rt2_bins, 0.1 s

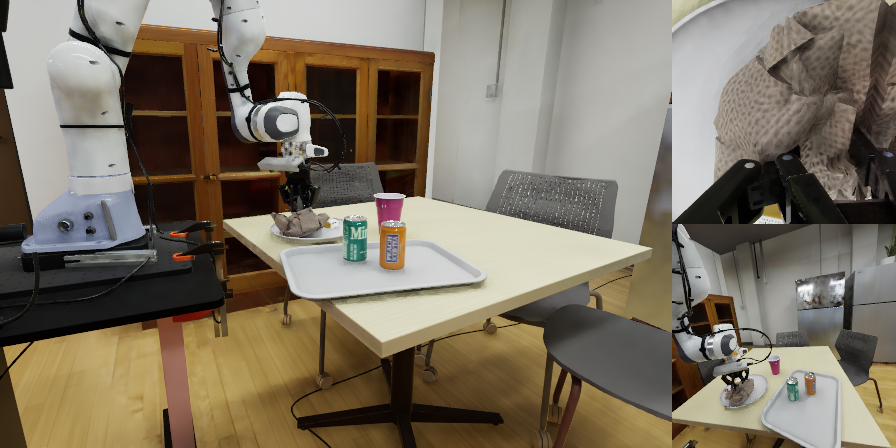R 483 113 59, 4 1 -100, -57 82 -2, 37. Camera 118 -954 317, 40 88 -25, 91 -41 0

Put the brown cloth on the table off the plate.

0 128 128 128 128 128 127 255
